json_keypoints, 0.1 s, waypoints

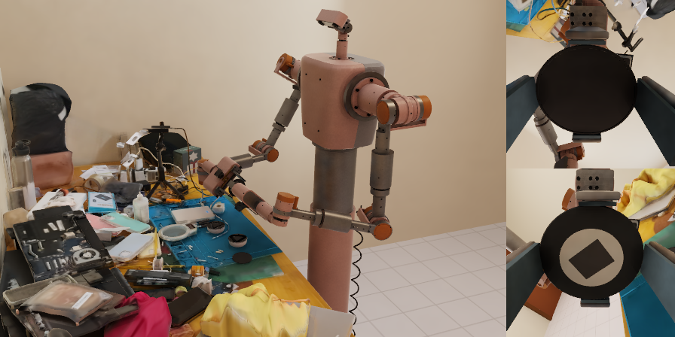R 410 31 181, -13 99 0, 70 9 -71, 65. L 409 51 179, 13 -99 0, 71 9 70, 65. Camera 947 1674 881, -32 -88 -34, -94 34 0
{"right": {"points": [426.0, -87.8, 181.0, 380.4, 27.1, 211.9, 440.0, 35.3, 151.1]}, "left": {"points": [393.6, 169.8, 179.3, 439.3, 54.7, 209.0, 378.7, 47.0, 149.3]}}

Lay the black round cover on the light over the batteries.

{"right": {"points": [424.3, -87.8, 182.7, 381.4, 27.9, 210.3, 437.8, 34.6, 154.0]}, "left": {"points": [394.5, 170.2, 179.7, 438.0, 54.6, 207.6, 381.0, 47.8, 150.4]}}
